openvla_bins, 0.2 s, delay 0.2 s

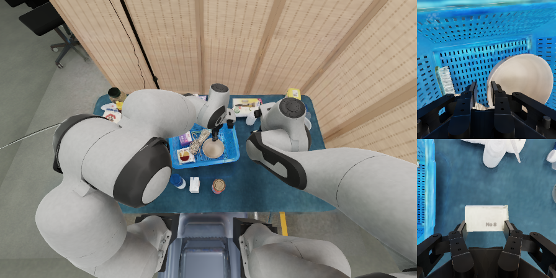R 253 -15 760, 7 22 97, 97 -23 -1, 53. L 31 -12 879, -4 56 83, 2 83 -56, 22. Camera 871, 1 -38 -92

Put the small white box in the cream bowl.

128 128 128 128 128 128 40 125 113 101 128 128 128 65
